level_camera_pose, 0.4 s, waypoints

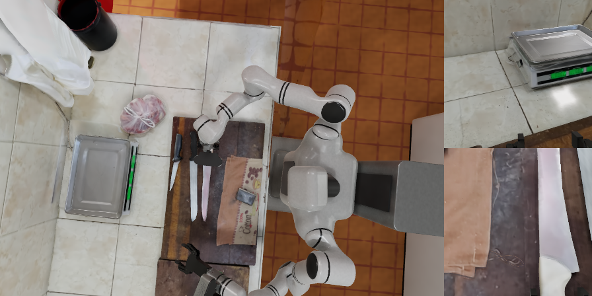R -51 1174 66, -1 99 -13, -100 0 8, 50. L -145 1045 -342, -76 58 30, 36 0 93, 62. Camera 1230, 1 100 6, 100 -1 0
R487794267499599487400500508050 L464761165424558530536500593062

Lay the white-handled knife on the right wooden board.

R489781268499599488400500508062
